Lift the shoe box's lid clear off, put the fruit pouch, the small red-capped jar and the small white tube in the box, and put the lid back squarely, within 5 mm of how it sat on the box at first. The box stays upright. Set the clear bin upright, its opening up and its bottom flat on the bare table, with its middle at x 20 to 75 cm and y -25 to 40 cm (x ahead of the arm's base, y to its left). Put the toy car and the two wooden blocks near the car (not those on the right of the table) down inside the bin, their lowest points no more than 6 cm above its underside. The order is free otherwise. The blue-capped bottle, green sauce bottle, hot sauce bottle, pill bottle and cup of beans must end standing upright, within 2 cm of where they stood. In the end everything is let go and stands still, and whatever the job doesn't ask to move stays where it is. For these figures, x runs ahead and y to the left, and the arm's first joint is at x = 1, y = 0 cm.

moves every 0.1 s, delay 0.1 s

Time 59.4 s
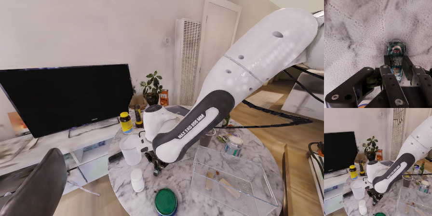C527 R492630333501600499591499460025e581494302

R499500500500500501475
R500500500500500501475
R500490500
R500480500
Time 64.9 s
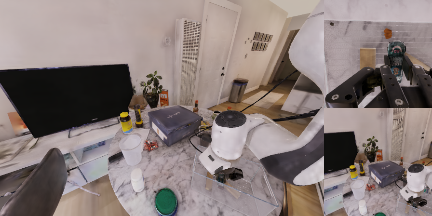C527 R563624315520598509589486457025e605460293

hold
R500500500500500500514
R500500501500500500513
R500490501500500500515
R500481500500499500508
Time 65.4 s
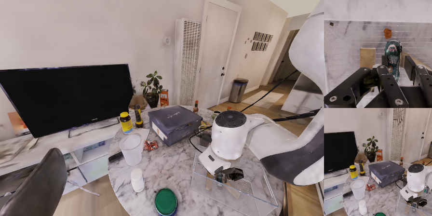C527 R563624315520598509589486457035e606460293

R500466500
R500456500
R501440499
R502428499
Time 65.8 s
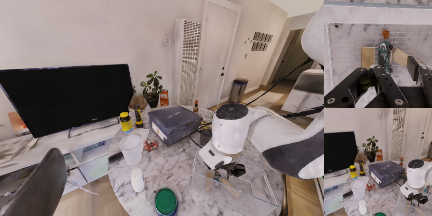C527 R563616316521597510589486456040e612456292

R500421505502500501500
R499418510504502502500
R493435528513507503500
R488453545521511505500
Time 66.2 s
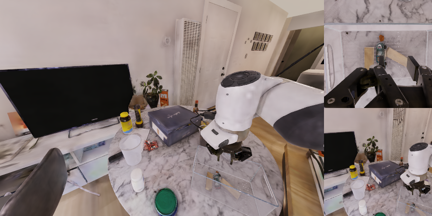C527 R562591320520597516588489453040e630447289

R481478563528516510500
R475496573531518514500
R471508577529518522494
R466515577525515529494
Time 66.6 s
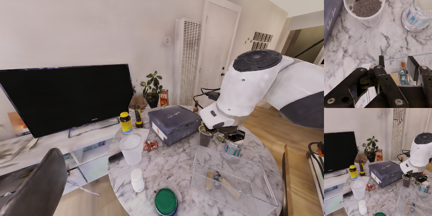C527 R559582341513589545578518441038e635446290

R465519574517511534494
R466520570510508535500
R473518548504504526500
R474518545498502524500
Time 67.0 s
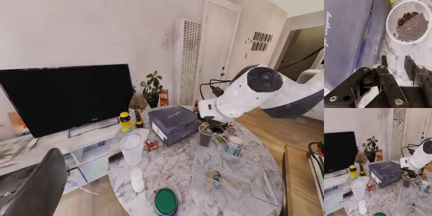C527 R552584363490579561560554440032e630448295

R470516542495500524500
R474516535494499519500
R479518534492498516500
R480520531490497514500
